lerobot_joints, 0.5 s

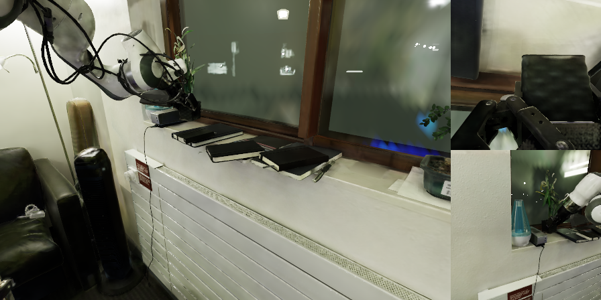R joints 17 29 2 -92 -19 160 25, 791 262 64, 63 11 -77, -17 99 0, 66. Camera 189 -489 250, 69 64 -34, 68 -74 -2
{"j1.pos": 17.1, "j2.pos": 28.5, "j3.pos": 1.6, "j4.pos": -92.2, "j5.pos": -18.6, "j6.pos": 160.2, "j7.pos": 25.0, "grip.pos": 75}

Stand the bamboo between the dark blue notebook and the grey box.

{"j1.pos": 17.0, "j2.pos": 29.1, "j3.pos": 1.5, "j4.pos": -92.5, "j5.pos": -18.7, "j6.pos": 161.1, "j7.pos": 25.0, "grip.pos": 29}
